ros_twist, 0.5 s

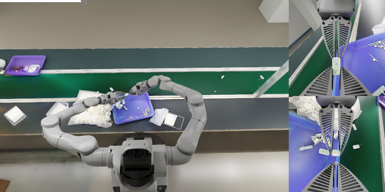R 611 67 108, 17 62 -77, 85 30 43, 7. L 595 118 105, 49 -73 -48, -85 -30 -43, 17. Camera -183 -16 1326, 53 -2 -85, -2 -100 1

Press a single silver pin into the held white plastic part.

right_twist: {linear: {x: -0.010, y: 0.015, z: 0.009}, angular: {x: 0.00, y: 0.00, z: 0.00}}
right_gripper: {position: 0.000}
left_twist: {linear: {x: 0.000, y: 0.000, z: 0.000}, angular: {x: 0.00, y: 0.00, z: 0.00}}
left_gripper: {position: 0.000}
